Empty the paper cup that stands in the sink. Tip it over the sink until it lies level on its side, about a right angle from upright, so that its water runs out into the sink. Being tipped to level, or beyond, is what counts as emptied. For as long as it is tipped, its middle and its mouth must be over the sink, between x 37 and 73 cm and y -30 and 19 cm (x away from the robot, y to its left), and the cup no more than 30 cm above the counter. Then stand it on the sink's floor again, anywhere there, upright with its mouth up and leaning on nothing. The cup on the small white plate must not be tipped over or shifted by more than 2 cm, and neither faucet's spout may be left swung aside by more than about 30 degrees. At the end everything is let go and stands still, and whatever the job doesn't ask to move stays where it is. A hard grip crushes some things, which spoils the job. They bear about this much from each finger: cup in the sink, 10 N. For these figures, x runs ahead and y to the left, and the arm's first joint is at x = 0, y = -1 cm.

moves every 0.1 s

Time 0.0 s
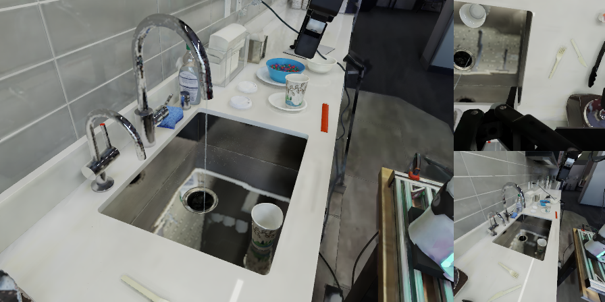C538 R523536334480598493476488404089e656477332

R502509507
R503518513499499499500
R506536527498499499493
R508549538498498499493
R510561546497498499490
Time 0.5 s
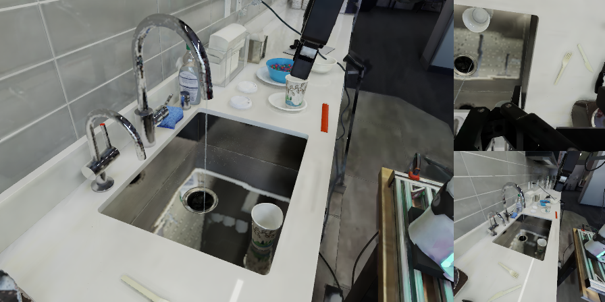C538 R525546340482598491476487404081e656477333

R511566549498498499500
R511568549498498499491
R511569548498497499495
R511569547498497499491
R510570546497497499495
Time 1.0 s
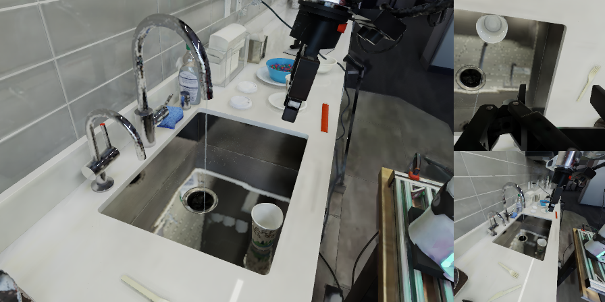C538 R530572357484598486478483404069e650474336

R510571545497497498489
R509571544497497498493
R507573542497496498488
R506574540496497498493
R505576538496497497488
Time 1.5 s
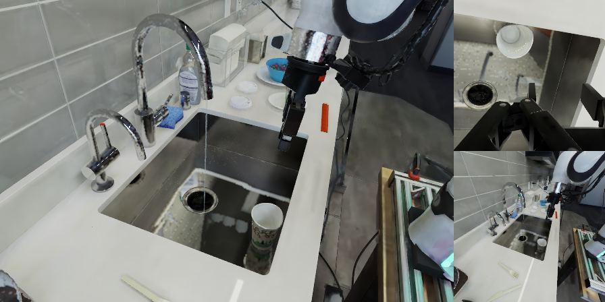C538 R534598372487597482481479404053e633471344

R504578536496497497493
R502580533496496497487
R499581531496496496492
R496580528496496496494
R494579526497495496500
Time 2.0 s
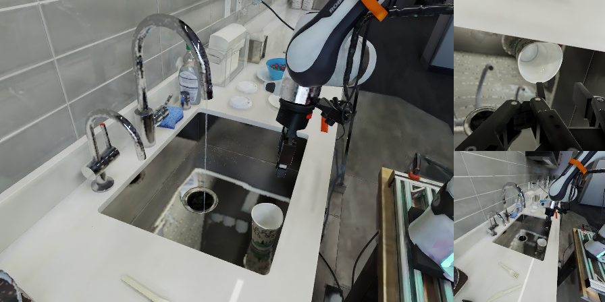C538 R539626381491596474483473405038e605473353

R493571521498496496500
R492563517498496496500
R491547512498497498500
R490534509
R490519508
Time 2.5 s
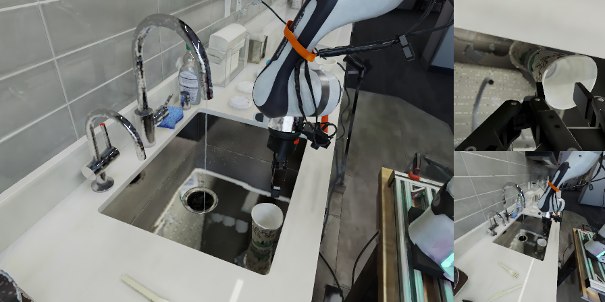C538 R539645385498596471486471405038e582483359

R491509507
R491502506
R492499505
R493499504
R494499503
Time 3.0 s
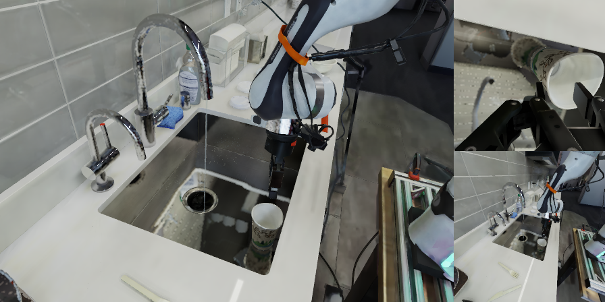C538 R538647386497596471486471405038e580485360

R495499503
R497500502
R499500501
hold
hold
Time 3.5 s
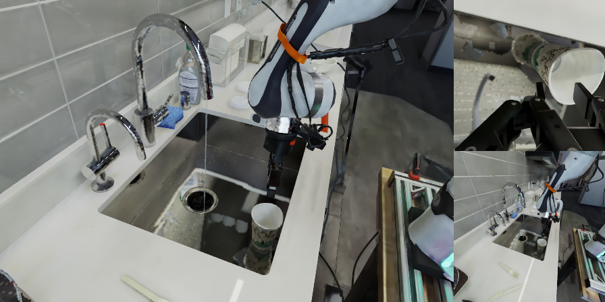C538 R537646386496596471486471405038e580485361

hold
R500508498
R500514497
R500525494
R499534493
R499538493500499498500
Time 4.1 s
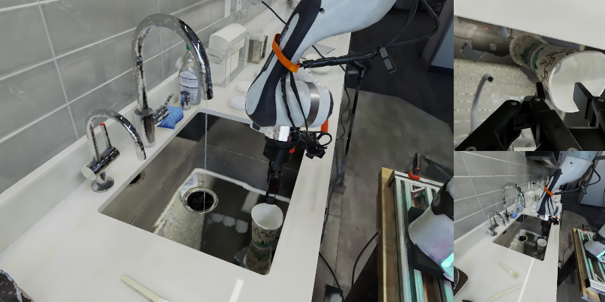C538 R537652384495596471486471405038e576488362

R498539493
R497535495
R496530497
R497522499
R497515501
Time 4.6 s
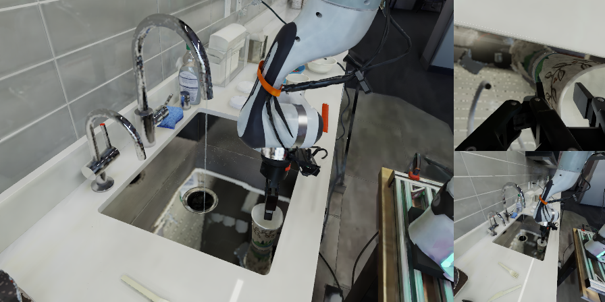C538 R537663381497596471486471405038e568496365

R497508502500500501469
R497504502500500501469
R498501502500500501472
R499500502500500500481
R499500502500500500490
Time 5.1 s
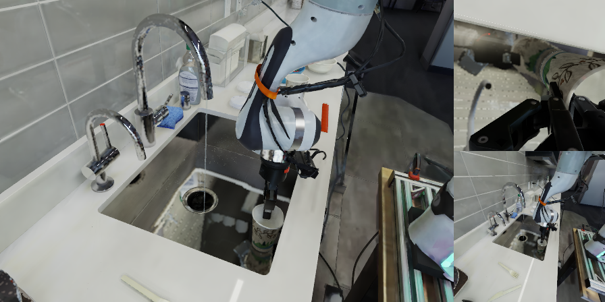C538 R536665382497596471486471405008e567498366

hold
hold
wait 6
R500499498497500500500
R499498496494500500500
R498493496491500501500
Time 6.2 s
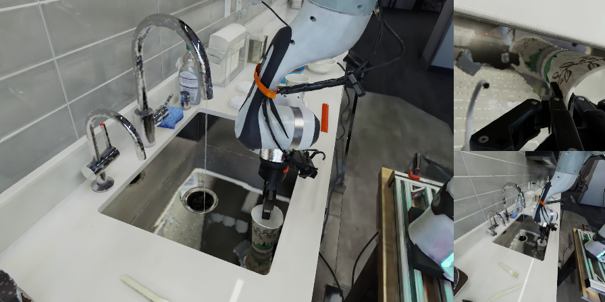C538 R536665381496595468486468406007e567498367

R498490496490500501500
R494481497491500501500
R489473496491500501500
R482460489493502501500
R476449482494505501500
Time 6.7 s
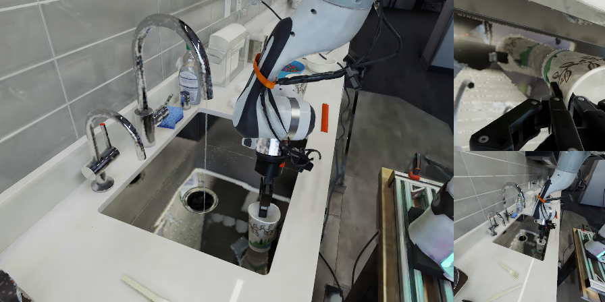C538 R532661380495591459486459410007e569497368

R473441473495506501500
R472437466496507501500
R478442464496507500500
R485449464496506499500
R496464473497504499500
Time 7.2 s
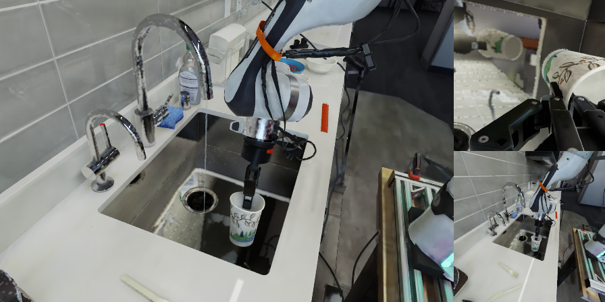C538 R519645371489589455481454413007e576488362

R504476482498503498500
R509484489
R509488492
R508489493
R507488493
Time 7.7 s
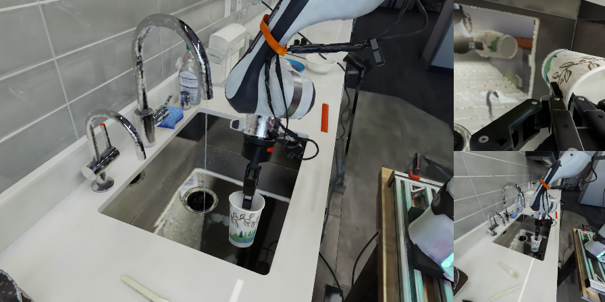C538 R520642369489589455478454414007e578486360

R506489494
R504490496
R502494497
R501497499
hold
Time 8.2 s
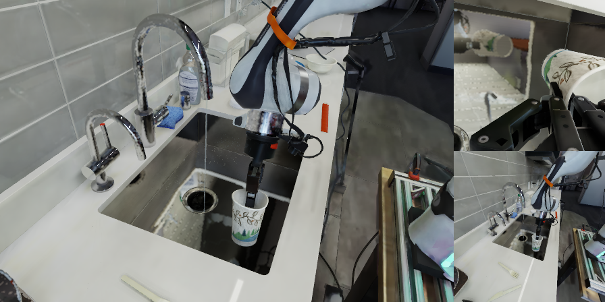C538 R521639367489588454478453415007e581484359

R500503501
R499503502
R499503502
R499503502
R499503501
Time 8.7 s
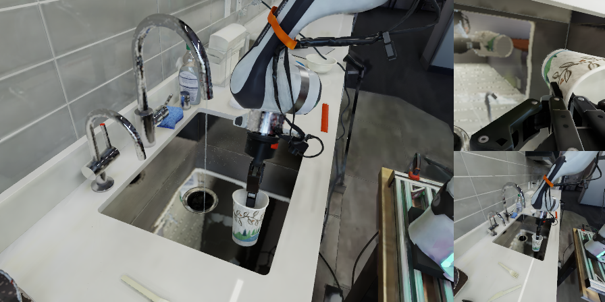C538 R521639368490588454478453415007e581484359

R498503501
R498503501
R498503501
R498503501
R498503501
R498502501
R498501501
R498500501
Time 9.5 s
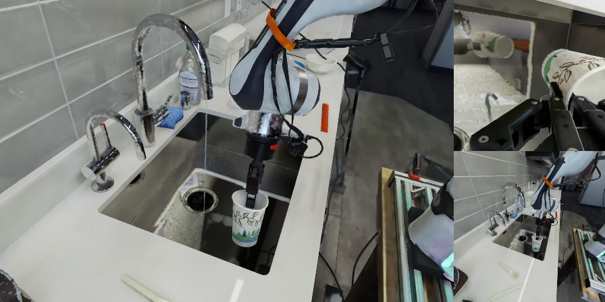C538 R521640368490588454478453415007e580484359

hold
hold
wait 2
R500496499497500502500
R500491498493500504500
R499483497486502506500
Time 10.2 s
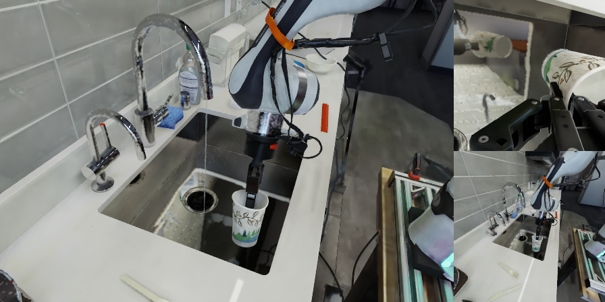C538 R521639367490587452479451416007e581484360

R496475498480504507500
R495468500475505509500
R493465501473505510500
R492465500473506511500
R491467499473506510500
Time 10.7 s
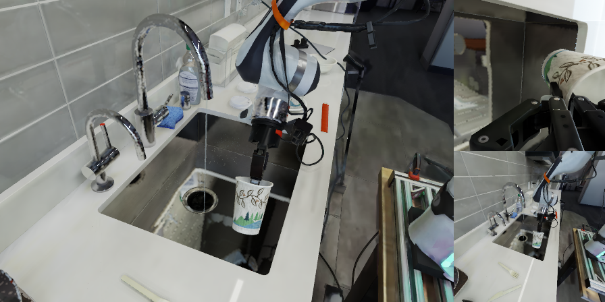C538 R521628366481568429481426435007e583485367

R491470497472505510500
R490471496472505510500
R490472497472505511500
R490473498472505511500
R490472499472506511500
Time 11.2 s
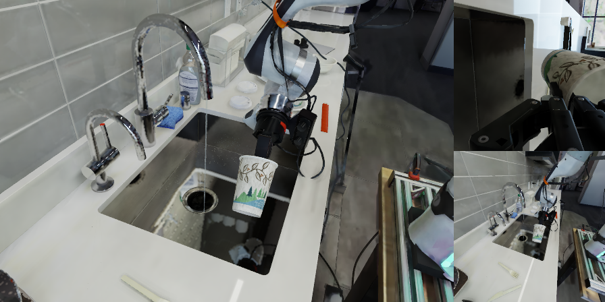C538 R521617365472538412487408464007e582490377

R489472500472506511500
R488472500471506511500
R488472500471505512500
R488473500471505512500
R489473500471505513500
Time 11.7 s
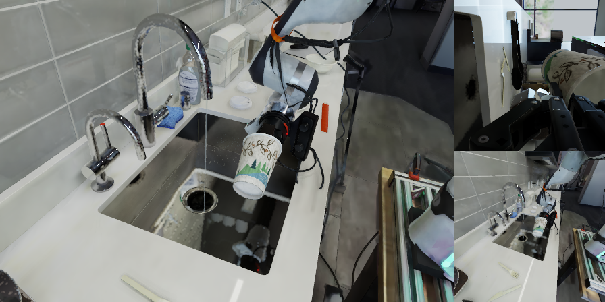C538 R521607364466504406497400497007e580499387

R489475501472505512500
R489476502473505512500
R489480503476505511500
R490482504479505510500
R490486504484505508500
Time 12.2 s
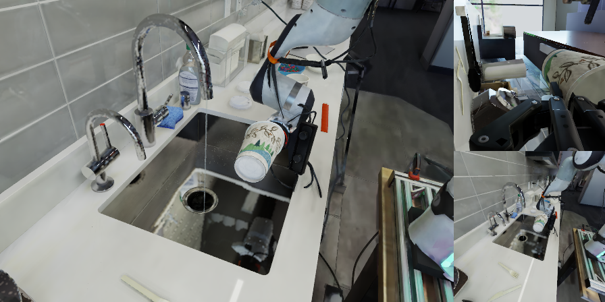C538 R520601363465475410508403524007e578510396

R491488504487504507500
R491489504491504506500
R491490504494503505500
R491490504496503504500
R492490504496503503500
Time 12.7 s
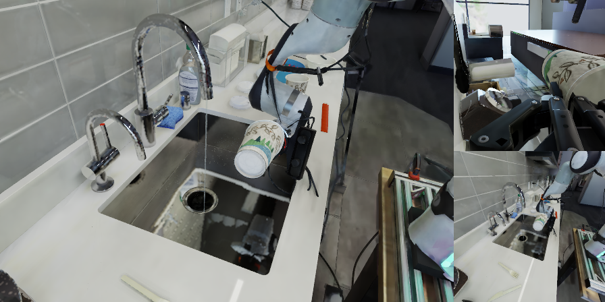C538 R520600364465468412511405530007e577514398

R492490503496504503500
R494493503497503502500
R496496502498502501500
R499499501
hold
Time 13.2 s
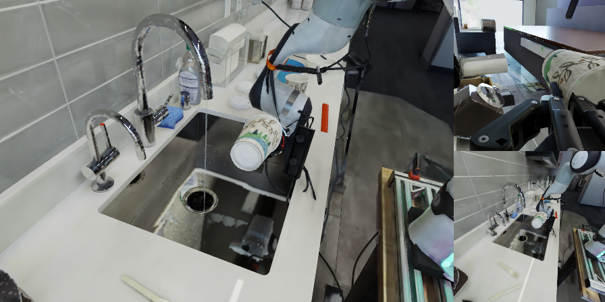C538 R518598365464465414514406532007e578514399

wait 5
R500501499505500498500
R500502499509501496500
R499506499517501492500
R499508499525500489500
R500509498531500486500
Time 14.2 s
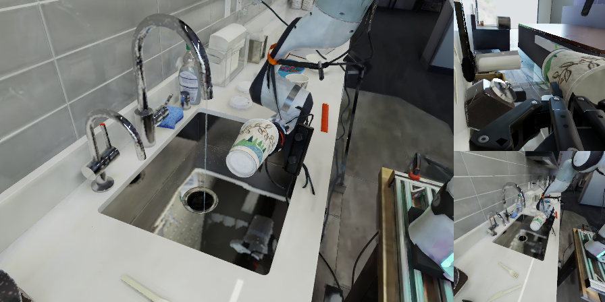C538 R516602366461477411510403521007e579510397

R502508496534499484500
R504510494536499484500
R507513493536499483500
R510517493536499483500
R512520494536499484500
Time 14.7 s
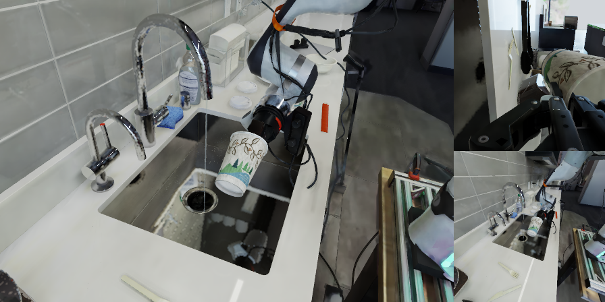C538 R513609366461521410492402481007e583493382

R513523496535499484500
R513525498535499484500
R512527501535500484500
R512529502535500485500
R512531503535500485500
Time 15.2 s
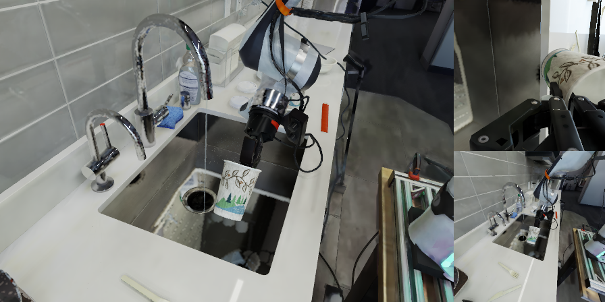C538 R513621365469561427476421444007e586484368

R512533503535500486500
R512537504535500486500
R511540505535500486500
R510545506534500487500
R508548508532499488500
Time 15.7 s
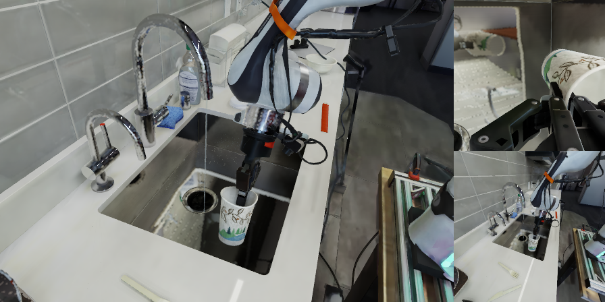C538 R515637364483589457464454419007e582483358

R506551509528499490500
R504551511524499491500
R502548512518499494500
R498543514513500497500
R494536515509500500500
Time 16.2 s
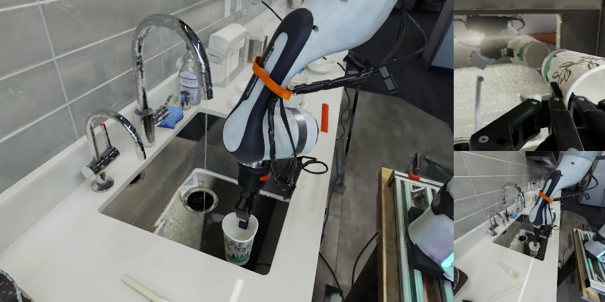C538 R519655363494597476461476411007e570491355

R493531515506500501500
R492525514505500502500
R492520513504499503500
R496514511504499503500
R501509509504499503500
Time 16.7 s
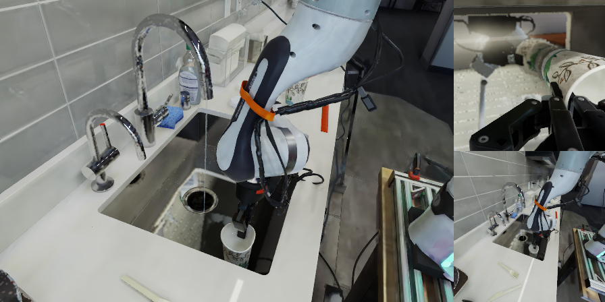C538 R519664364494597478460477411007e564498358

R501504509504499503500
R500500509504498503500
R498498510504498503500
R499498511504498502500
R499498511505499502500
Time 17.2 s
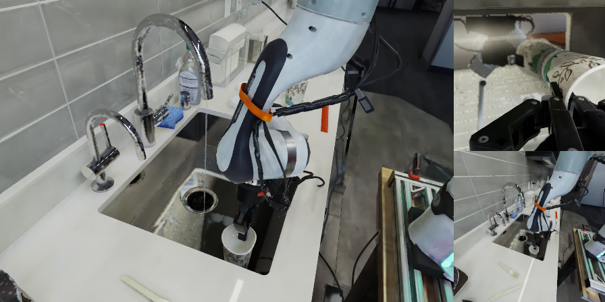C538 R519665363494597477460477411007e563499359

R499498511505499502500
R500498509504499502500
R501499506
R502499504
R503499503
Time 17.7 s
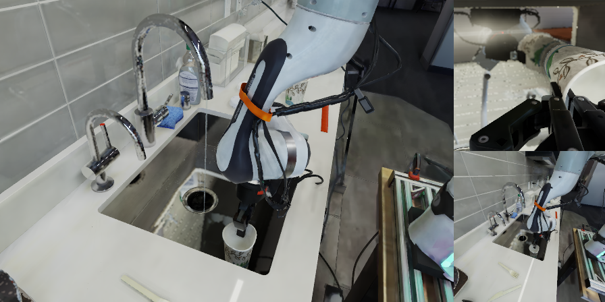C538 R518664366492598481461479410007e563499359

R503499501
R502499500
hold
hold
hold
R500500499500500500531
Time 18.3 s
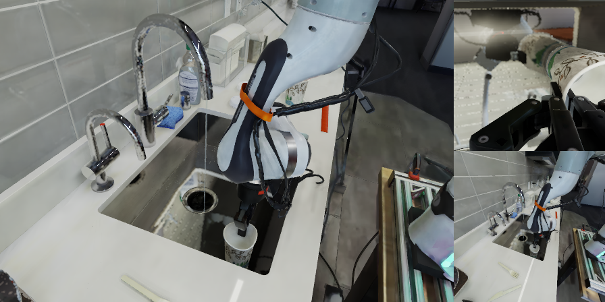C538 R519665366492598481461480410009e563499359

R500501499500500500531
R501492500500500500528
R501483502500500500520
R502463505500500500511
R504446507
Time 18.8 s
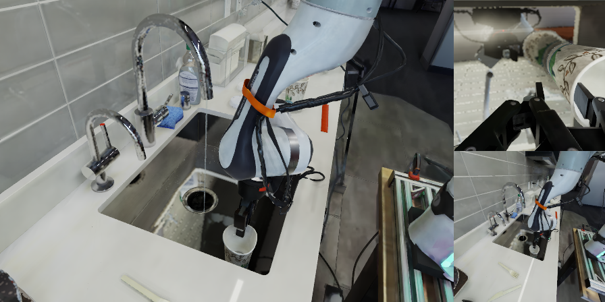C538 R519661368491598482462480410039e566496358

R508427505499500499540
R512414502498500499540
R518412498498501499540
R523414494498501499540
R525432492498501498533
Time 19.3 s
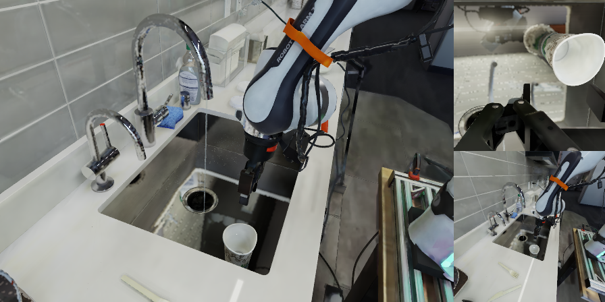C538 R520635372490598483462480409068e586480352

R524449490498501498525
R519470491498501498516
R513485492498501497508
R509494493499500497500
R506498495499500497500
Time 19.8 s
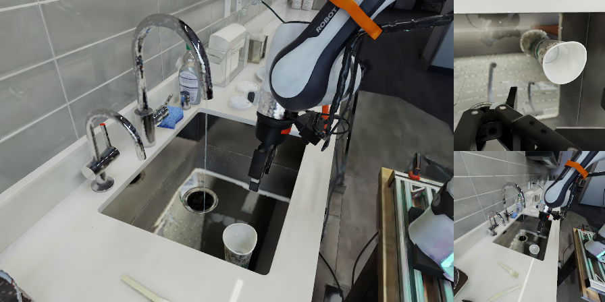C538 R525625371490598482462479410089e599474350

R504498495499500497500
R503498496499501497500
R501497497
R500497498
R499497499
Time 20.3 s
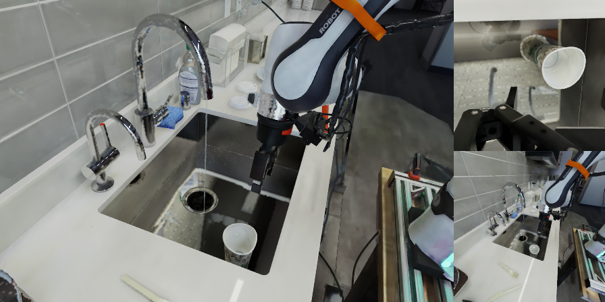C538 R526625370492598481461480410089e600474350

R498498500
R498499501
hold
hold
hold
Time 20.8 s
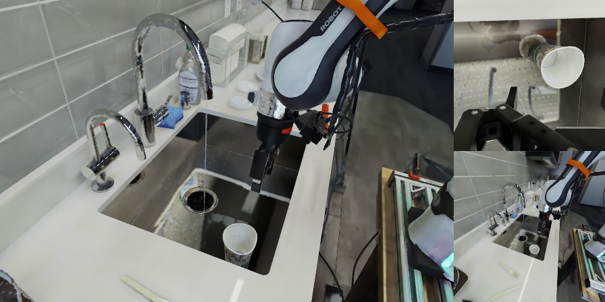C538 R526624369492598481461479410089e600473350

hold
hold
hold
hold
hold
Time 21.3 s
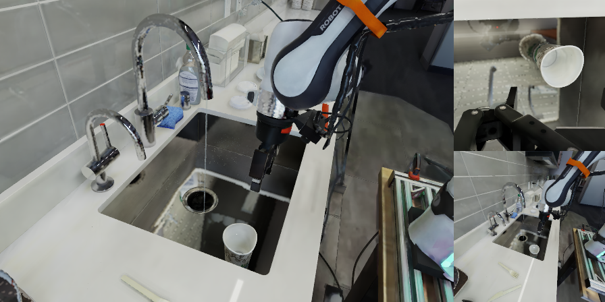C538 R525624370492598481461479410089e600473350

hold
hold
hold
hold
hold
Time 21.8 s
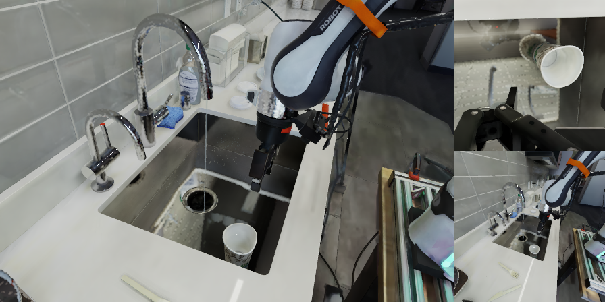C538 R525624370492598481461479410089e600473350

done
